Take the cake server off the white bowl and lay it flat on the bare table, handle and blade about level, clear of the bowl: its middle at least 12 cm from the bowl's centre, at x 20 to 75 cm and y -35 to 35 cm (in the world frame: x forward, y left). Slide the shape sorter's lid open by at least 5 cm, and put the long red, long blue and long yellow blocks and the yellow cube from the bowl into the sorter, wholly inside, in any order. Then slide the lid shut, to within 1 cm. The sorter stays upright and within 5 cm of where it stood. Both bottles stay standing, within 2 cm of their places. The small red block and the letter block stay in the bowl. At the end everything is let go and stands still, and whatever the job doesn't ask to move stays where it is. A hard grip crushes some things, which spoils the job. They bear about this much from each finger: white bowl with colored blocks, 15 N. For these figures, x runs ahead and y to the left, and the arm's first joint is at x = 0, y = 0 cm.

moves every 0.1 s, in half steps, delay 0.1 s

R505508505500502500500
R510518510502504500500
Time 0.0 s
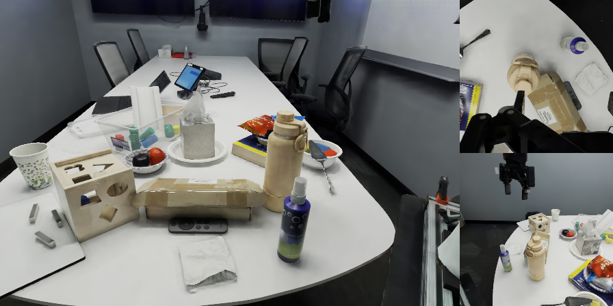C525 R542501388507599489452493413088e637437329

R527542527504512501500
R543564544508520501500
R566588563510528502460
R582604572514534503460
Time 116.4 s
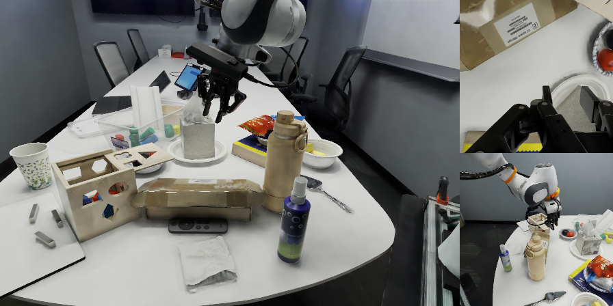C525 R493558425473595513415470542038e590441350

R652482589511468494500
R652486591509468494500
R652492593509466494500
R651494595510466492500
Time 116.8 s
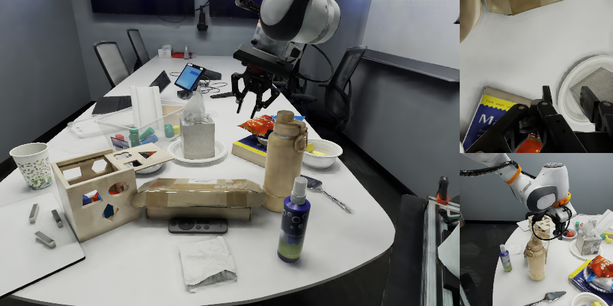C525 R516558435476596512407473524038e602438354

R651500597510464490500
R649506597510462490500
R648514600510460488500
R646520602510460488500
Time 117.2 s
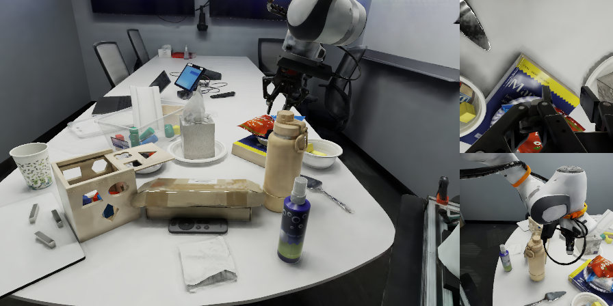C525 R538562445479597511402479501038e608437356

R641532605508460489500
R638544611508460487500
R627562615511460486500
R618576619513460482500
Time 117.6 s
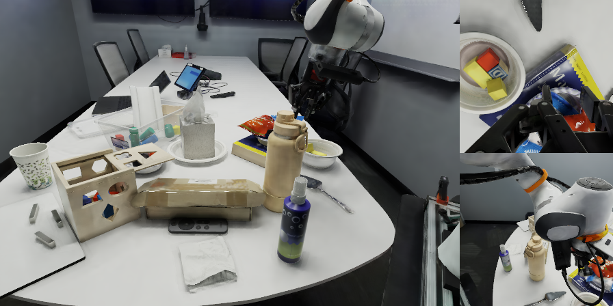C525 R559568453481598508404483476038e608438359

R591588614511466484500
R569596610511472484500
R543586597510484488500
R527572586510492490500
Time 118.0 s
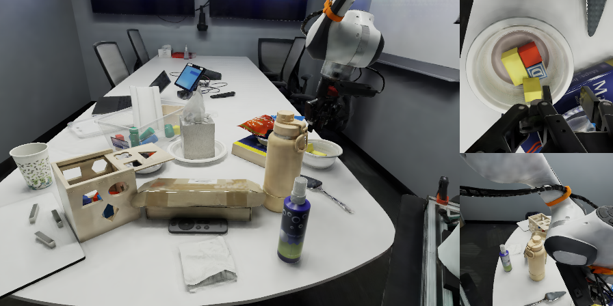C525 R573581460485599506411489456038e598443367

R514542578512498492500
R509516573511504496500
R508500569513506498500
R508492567512508500500
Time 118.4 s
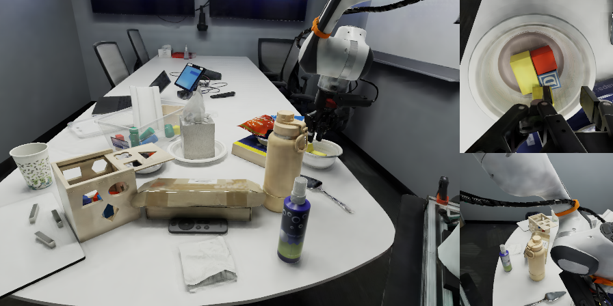C525 R574589462488599505413492452038e591447372

R511490563512508500500
R511490561510508500500
R511494553509506498500
R508498536507504497500
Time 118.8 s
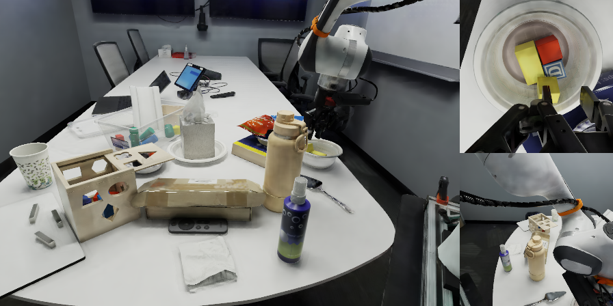C525 R575588467487599508412492453038e590448373

R504502521
R503502507
hold
R501498496
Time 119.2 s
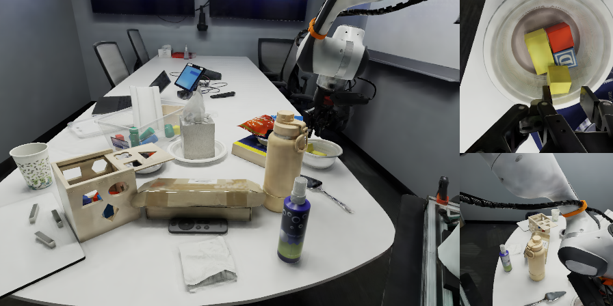C525 R575588471488599510411494454038e588450375

R499496496
R499496494
R499496494
R499498494
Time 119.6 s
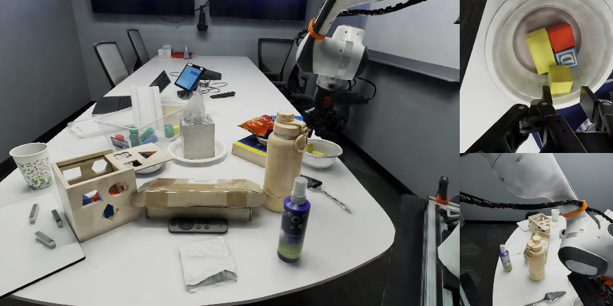C525 R576588471489599511411495454038e588450375

R499498494
R499498494
R501498494
R499504494
R499508494500496500500
R497520495503492496500
R494530497505488495500
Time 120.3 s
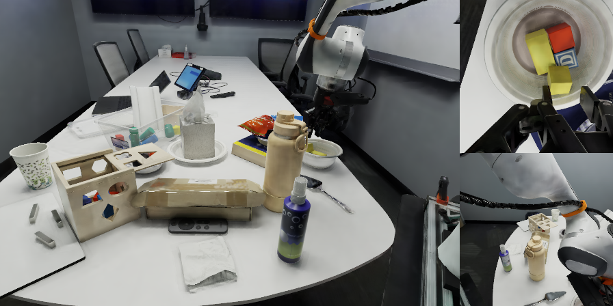C525 R576588471489599510412495453038e588450375

R494538499505490495500
R496542501503492494500
R499534504503496496500
R501524506
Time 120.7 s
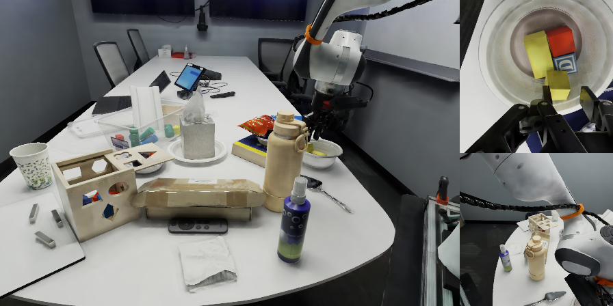C525 R575592470490599512414497449038e586451375

R501514508
R500508510
R498508510
R499506508
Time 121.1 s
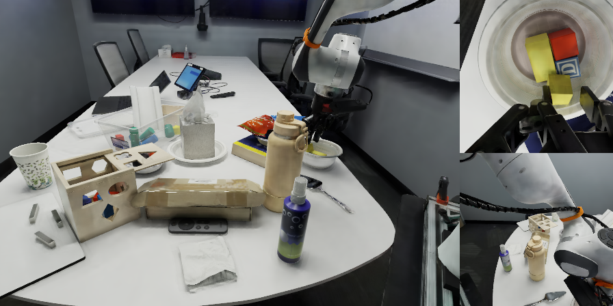C525 R575593470491599512414498449038e585452376

R497504508
R497504508
R497502506
R497502504
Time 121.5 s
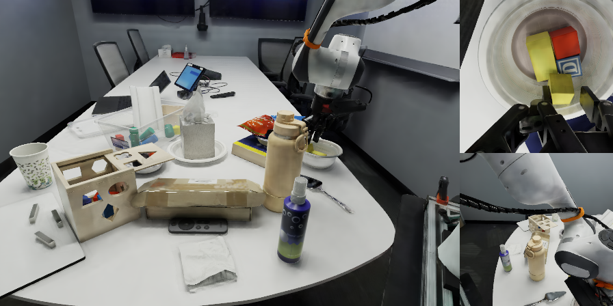C525 R575594470490599513414498449038e586452377

hold
hold
hold
R500506498
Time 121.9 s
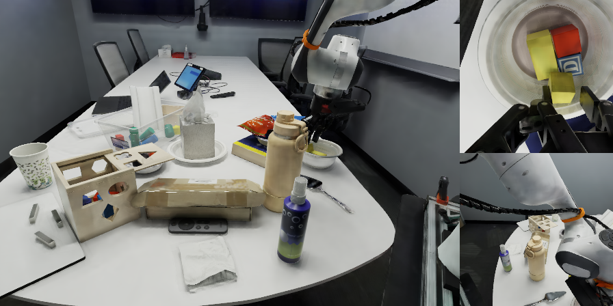C525 R575594471491599513414498449038e585453378

R500512500
R498524502
R499532504
R499532506
R501530506
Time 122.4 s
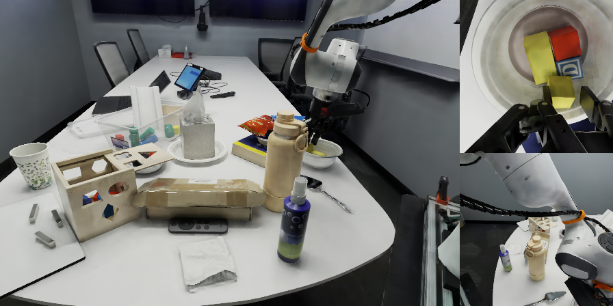C525 R574597470490599512414498449038e584454379

R501520506
R501510506
R499502504
hold
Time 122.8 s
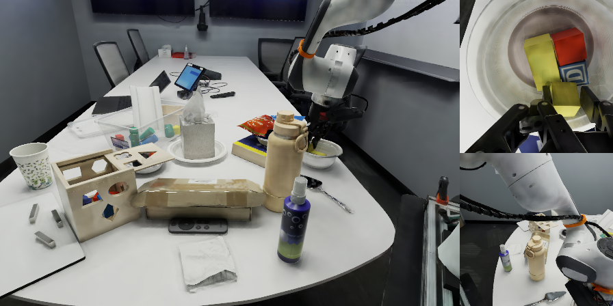C525 R574600471491599512414498449038e583457381

R500498502500498500462
R500498500500498500462
R500500498500500500465
R500500498500500500473
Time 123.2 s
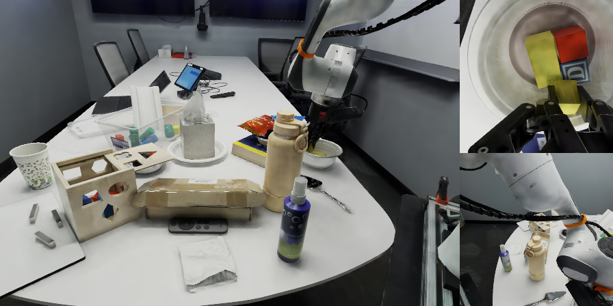C525 R574600472491599513414499448027e583457381

R500500498500500500473
R501500496500500500473
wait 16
R503486496
R505472495
R507452495
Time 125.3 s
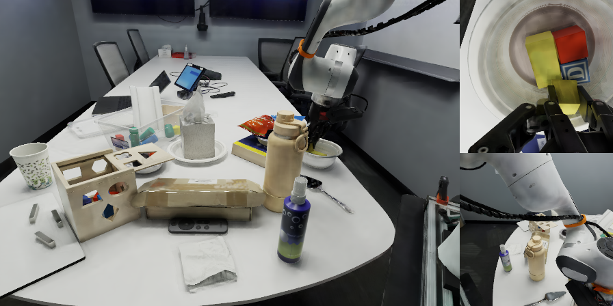C525 R574600471491599513414499449027e584456381

R509432496
R505410493498496500490
R501398486496496501490
R491386472493490503490
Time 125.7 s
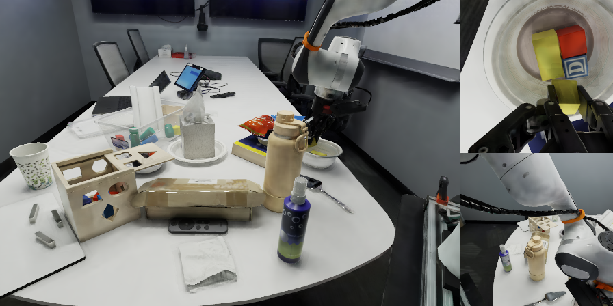C525 R576593471491599514415500447027e587452377

R483378460493486505490
R462374442491480504490
R444372429491474504490
R418382416491470502490
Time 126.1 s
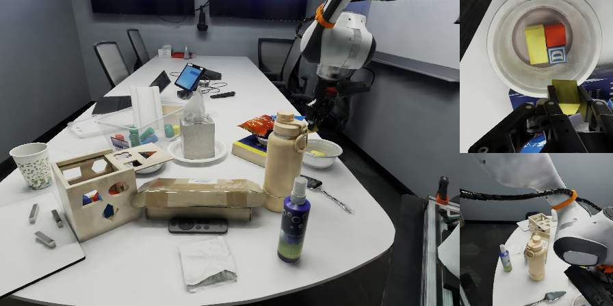C525 R573578467489599511421498438027e596444368

R401392409491468502490
R389408406491468502490
R384422410494468501490
R381436415494470499490
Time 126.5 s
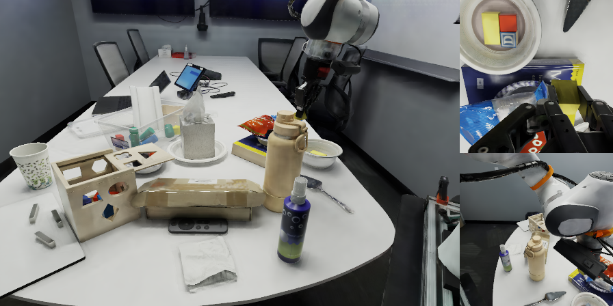C525 R556564453485599504435494424027e607438359

R378446421496472497490
R375456426496476497490
R371460436497476495490
R366464441497478495490
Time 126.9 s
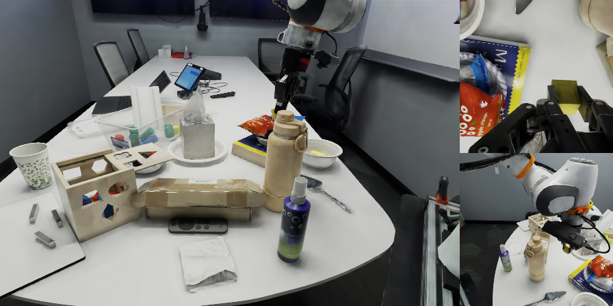C525 R536557438482598499450491414027e610437355

R361470446497480495490
R357478449497482495490
R352488453497482493490
R347496456497482493490
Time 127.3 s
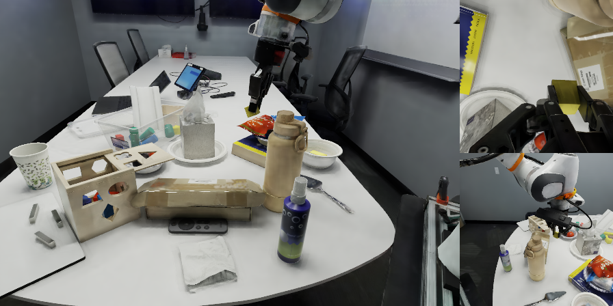C525 R516553425481598496463489408027e605437354

R343502457497482493490
R341506459497482493490
R339508460497482493490
R337512460499480496490
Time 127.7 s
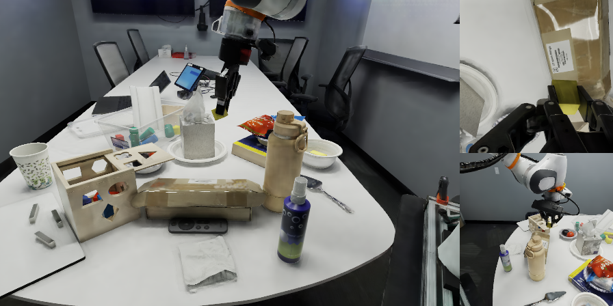C525 R494552414481598492473487404027e593440353

R335514459499480496490
R335520459499480496490
R333522459499480496490
R331528459499480496490
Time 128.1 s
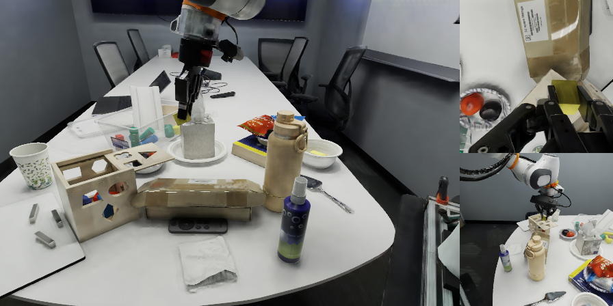C525 R472552405481598489484486402027e580447353

R329532456499480496490
R329536456499480496490
R327542456499480496490
R338548462498480498490
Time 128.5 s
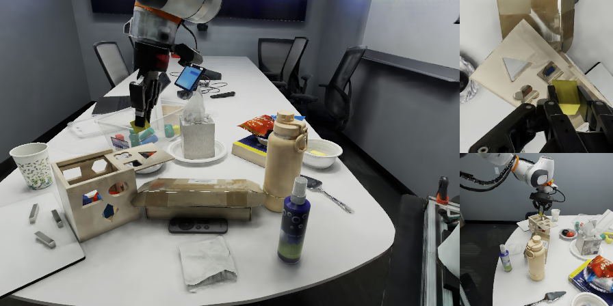C525 R449554395481597486495485401027e566458354

R348556466498482498490
R382554480498486498490
R410552490501490496490
R445538500501496496490
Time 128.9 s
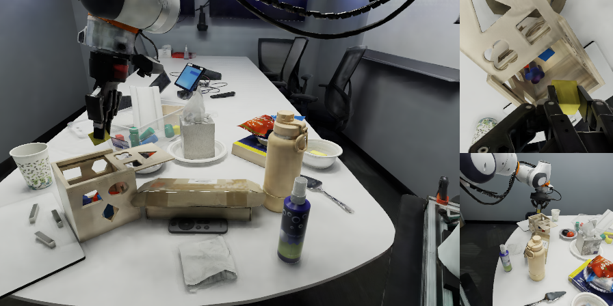C525 R430559388481597484505484401027e553472356

R469526504
R483516505
R491512504499500494490
R496512501499502494490
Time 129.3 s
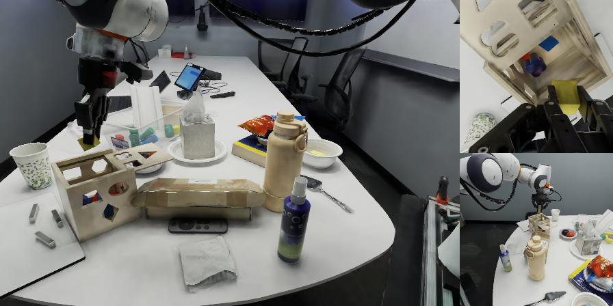C525 R425561388481597484507485401027e550480357

R498516502499502494490
R494514501
R491506502
R492498501
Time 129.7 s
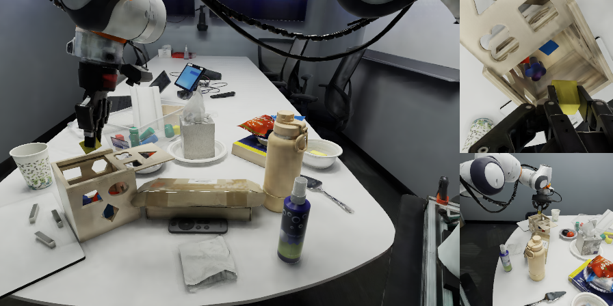C525 R426564388483597483507484402027e549482358

R496492501
R500492502
R504494503
R505498505
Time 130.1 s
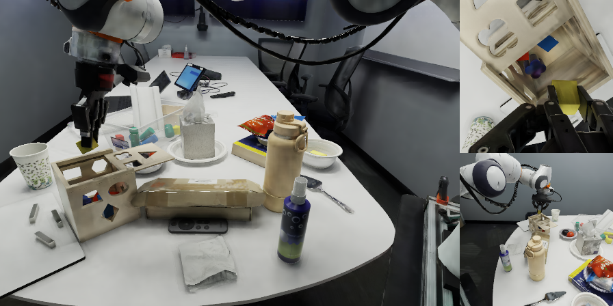C525 R424563388483597483506484402027e548484358

R506500503
R506502503
R506502503
R506500503
R506500501
R504500501
R504500499
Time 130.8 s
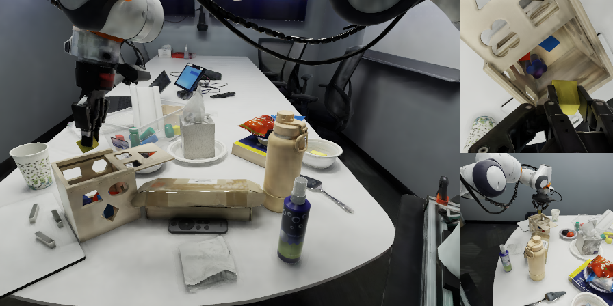C525 R424563388483597483506484401027e548484358

R504500499
R504500499
R504500499
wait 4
R500496498
hold
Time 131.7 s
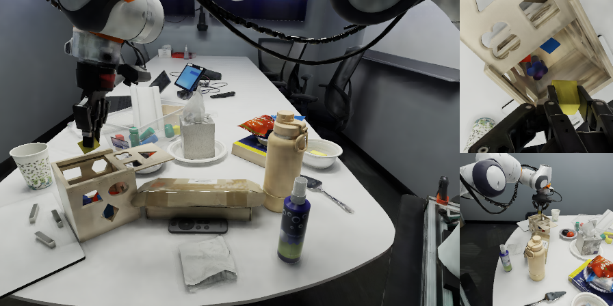C525 R425564388484597483506484401027e548484358

hold
hold
hold
hold
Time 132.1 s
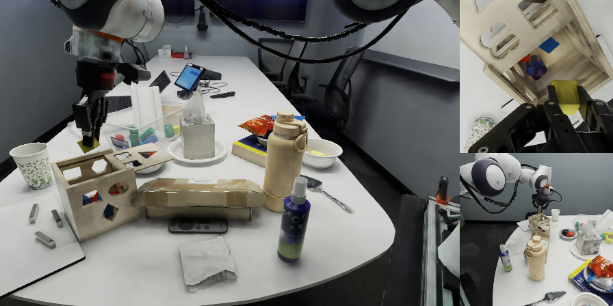C525 R425563388484597484506484401027e548483358

hold
R497510495502500498490
R494518489505500497490
R489546484
R483574481
R476598485
R471614491
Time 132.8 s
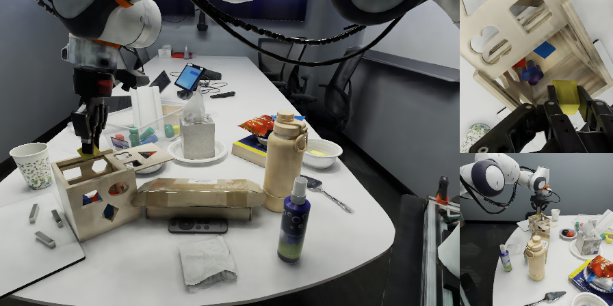C525 R426568385486598484506485401027e547485356

R469618492
R465614490
R463592489
R461572491
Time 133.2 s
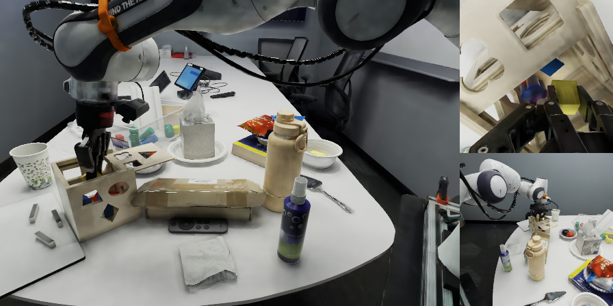C525 R425584383488598486506487401027e544491356

R462542495
R465522500
R469510502
R471506503
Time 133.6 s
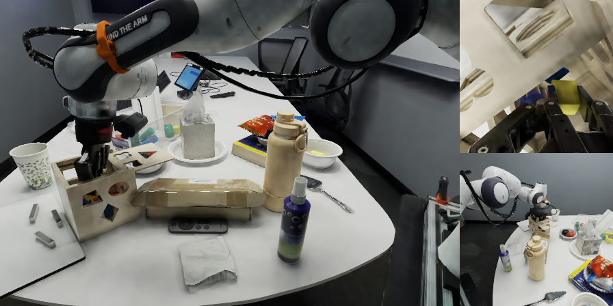C525 R424591382488598486506487401027e543497356

R473506501
R475506502
R477498502
R481492503
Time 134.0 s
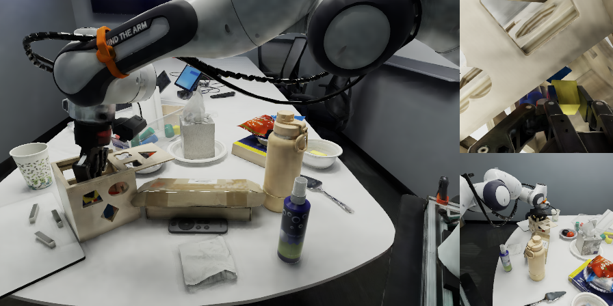C525 R422592382487598486506486401027e543499356

R488490500
R492488499
R496488497
R500492498
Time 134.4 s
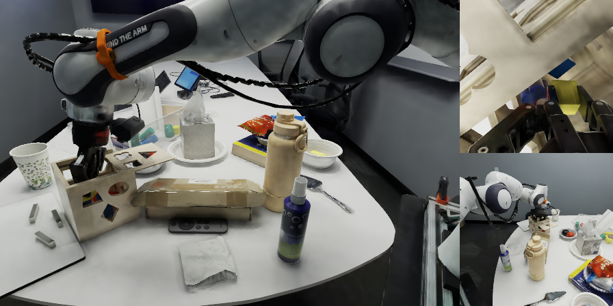C525 R420592383485598486506486401027e542502357

R504496499
R507498497
R507500497
R507500497
R507500497
R506498499
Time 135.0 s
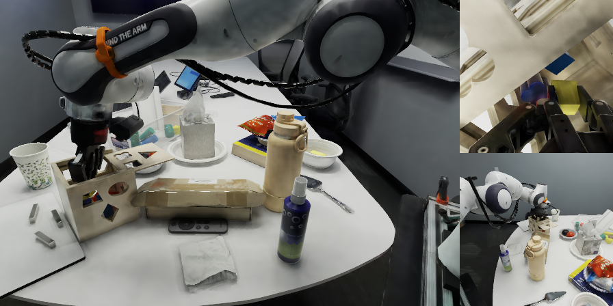C525 R420592383484598486506486401027e542501357

R506498499
R504498499
R504498499
R504498499
R504498501
R504498501
R504498501
R504498501
R504498501
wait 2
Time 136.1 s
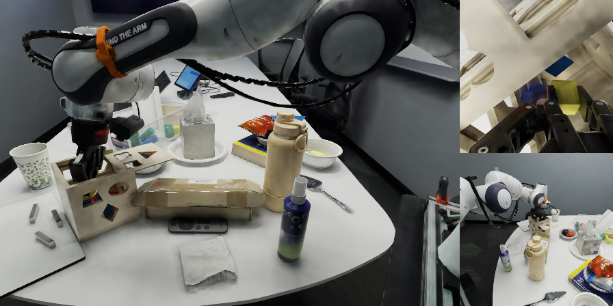C525 R420592382485598485506486401027e542501357

R500506498
R498514498
R496524497
R492530497
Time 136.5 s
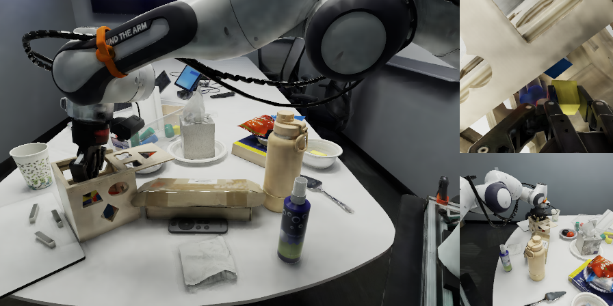C525 R421592382486598485506486401027e542501357

R488534498
R486536499
R486536499
R486536499
R486534499
R486534499
R486534499502500500514
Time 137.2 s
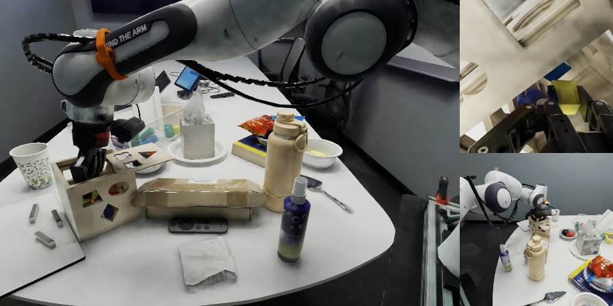C525 R421593382486598485506486401027e542501357

R486534499502500500510
R490532500500502500510
R489524502
R487502504
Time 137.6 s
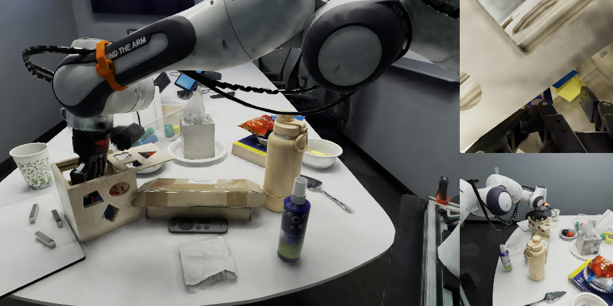C525 R421598381487598486506486401037e542504357

R491492504
R495486505
R497482504
R500484500
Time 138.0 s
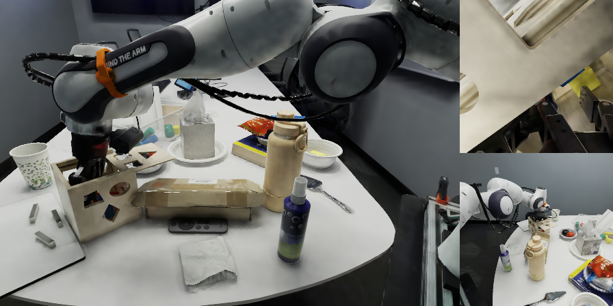C525 R420599381486598486505487401037e541508357

R502488500
R502492500
R504496499
R504496499
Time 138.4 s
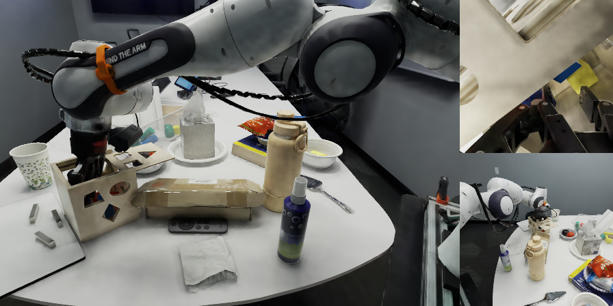C525 R419598382485598486505486401037e541508357

R504498499
R504498499
R504498499
R504498499
R504498499
R504498499
R504500499
R504502499
R504502499
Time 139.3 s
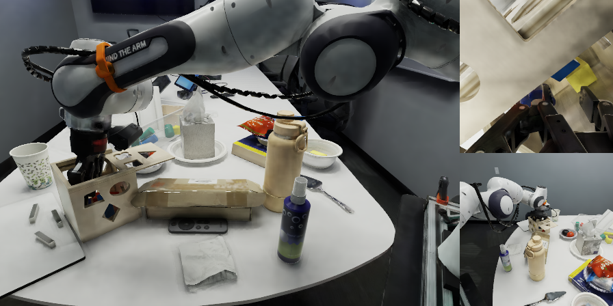C525 R419597382485598485505486401037e541507358

R502504498
hold
hold
hold
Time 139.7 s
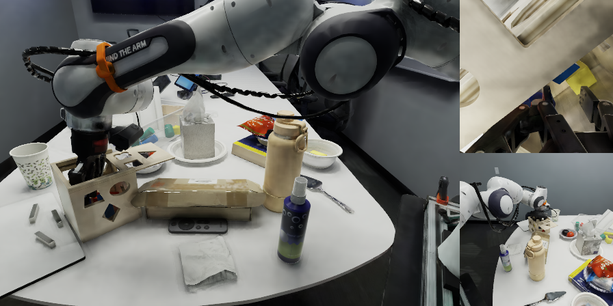C525 R420597382486598485505486401037e542506357

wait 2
R502484502
R503470505
R508438510
R516412513
R523384518
R531368522
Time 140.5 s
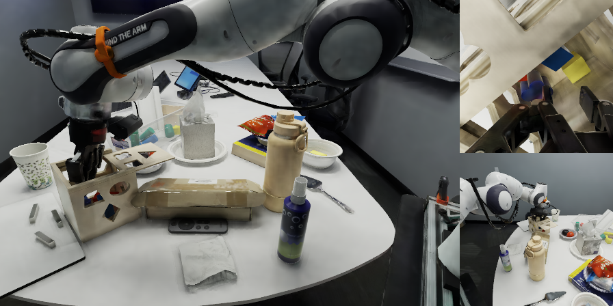C525 R419589383485598486505486401037e542501357

R533388520
R533414518501500496500
R545444522501508494500
R556462527501516492500
